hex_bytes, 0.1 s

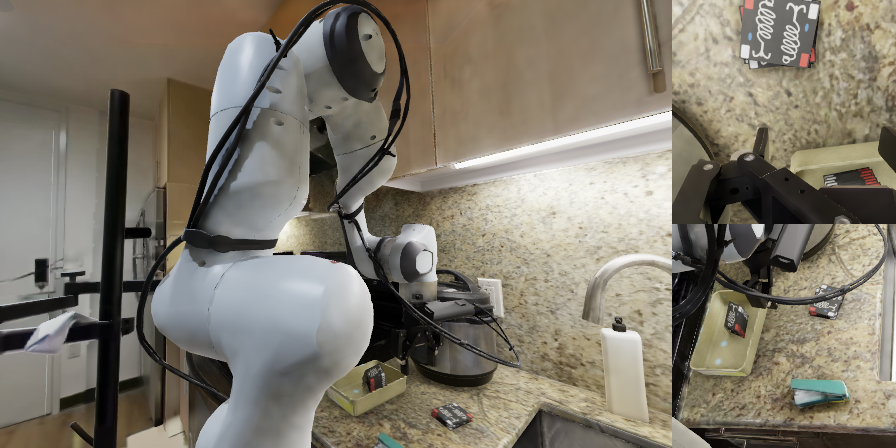R 186 315 667, -3 100 4, -88 -1 -47, 78. Camera 404, 0 -6 100, 100 4 0

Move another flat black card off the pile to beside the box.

8827C186280180B83B000
